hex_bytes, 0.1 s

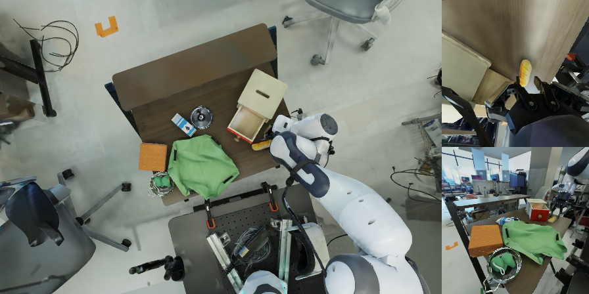R 186 1091 78, -39 91 -12, 27 -1 -96, 46. Camera 1126, 0 100 6, 100 0 0

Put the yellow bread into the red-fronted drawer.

7FF8048118008008007B5
